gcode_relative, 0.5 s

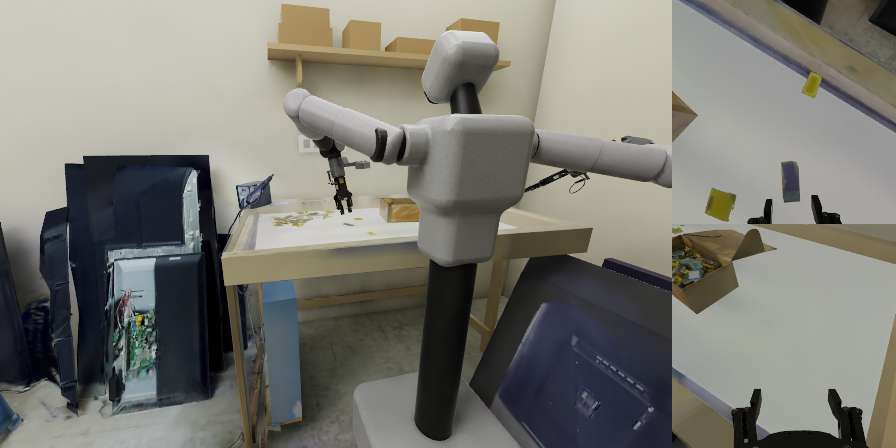R 257 -531 146, 71 39 -58, 48 -88 0, 70. L 412 209 62, -22 -16 -96, -57 82 -1, 44. Camera -667 509 314, 94 -22 -27, -23 -97 0

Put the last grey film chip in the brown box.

T1 G91 G1 X0.0 Y0.0 Z0.0 A0.0 B0.0 C0.0 S70.4
T2 G91 G1 X-4.4 Y-5.5 Z-25.0 A0.1 B-0.1 C0.0 S43.9
